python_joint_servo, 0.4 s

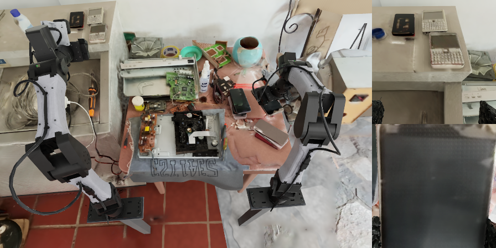R joints -10 106 85 -56 -7 -25, 394 -356 104, 23 8 -97, 27 -96 -2, 81. L joints 14 95 101 -28 13 5, 494 394 381, 93 -1 -36, 0 -100 1, 80. Camera -189 33 895, 53 -2 -85, -7 -100 -2
right.servo_j([-0.171, 1.854, 1.490, -0.984, -0.118, -0.435])
right.gripper.move(0.081)
left.servo_j([0.243, 1.653, 1.768, -0.494, 0.227, 0.083])
left.gripper.move(0.080)

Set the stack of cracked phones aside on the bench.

right.servo_j([-0.137, 2.118, 1.649, -0.860, -0.060, -0.196])
right.gripper.move(0.068)
left.gripper.move(0.081)
